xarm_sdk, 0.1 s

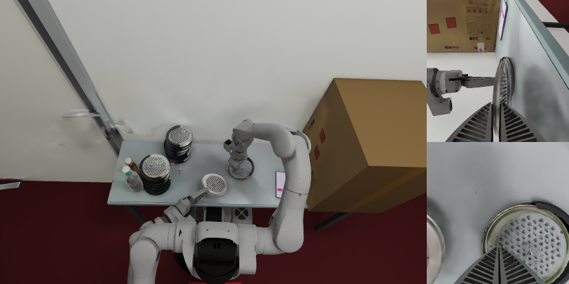R 443 -106 51, 0 0 -100, 69 -72 0, 0. L 294 51 90, 69 -71 -16, -11 11 -99, 10. Camera -152 25 1295, 53 0 -85, 4 -100 3
right.set_servo_cartesian([443.1, -106.1, 51.2, 179.9, 0.3, 43.8])
right.set_gripper_position(0)
left.set_servo_cartesian([294.1, 50.9, 90.2, -99.1, -0.1, -135.6])
left.set_gripper_position(68)

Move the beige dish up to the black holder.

right.set_servo_cartesian([443.1, -104.7, 47.2, 180.0, 0.2, 43.7])
left.set_servo_cartesian([290.7, 54.3, 91.1, -99.0, 0.0, -135.9])
left.set_gripper_position(0)
